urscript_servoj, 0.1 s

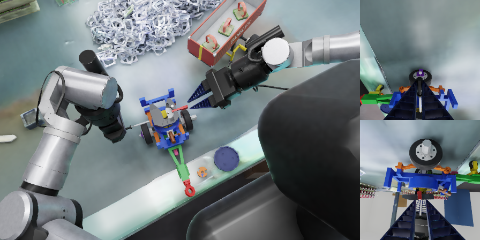R joints -55 -66 72 -100 -132 25 8, 376 -44 148, 17 76 -62, -98 15 -9, 20. L joints -60 49 -44 -87 72 94 -37, 408 180 135, -3 -3 -100, 99 -15 -2, 10. Camera 92 151 918, 31 -17 -94, -48 -88 0
servoj([-0.9644, -1.1509, 1.2555, -1.7442, -2.3002, 0.4355, 0.1475]) # right
rq_move(205) # right
servoj([-1.0481, 0.8494, -0.7686, -1.5149, 1.2574, 1.6389, -0.6394]) # left
rq_move(229) # left

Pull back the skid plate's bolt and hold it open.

servoj([-0.9768, -1.1190, 1.2748, -1.7221, -2.2843, 0.4181, 0.1581]) # right
rq_move(255) # left
